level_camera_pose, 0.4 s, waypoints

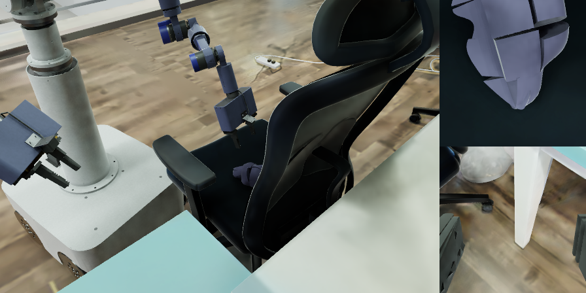R -299 479 488, 70 70 -11, -15 -1 -99, 41. L 87 702 887, 29 93 -22, -61 0 -80, 81. Camera 1353, 0 64 77, 100 0 0
R425620372570570489485499401041 L522676472529593478439500420081

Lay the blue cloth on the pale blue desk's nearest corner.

L520701475527592473428500430082
